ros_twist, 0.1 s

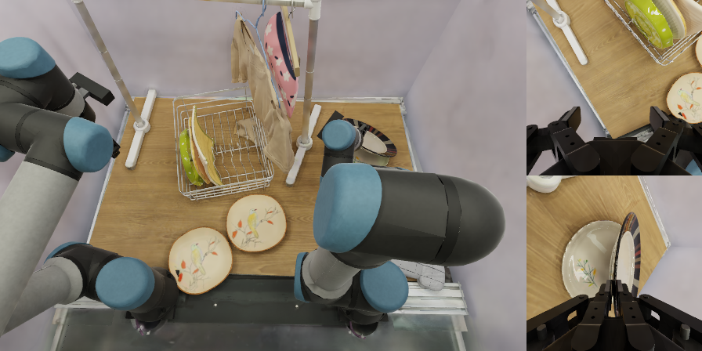R 454 -320 144, 46 -41 -79, 56 -55 61, 6. L 300 376 358, 8 5 -100, -50 -86 -9, 85. Camera -118 -35 981, 47 2 -88, 1 -100 -1

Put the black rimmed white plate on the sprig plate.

right_twist: {linear: {x: -0.016, y: 0.011, z: -0.050}, angular: {x: -0.06, y: -0.03, z: 0.00}}
right_gripper: {position: 0.000}
left_twist: {linear: {x: 0.000, y: 0.000, z: 0.000}, angular: {x: 0.00, y: 0.00, z: 0.00}}
left_gripper: {position: 0.085}
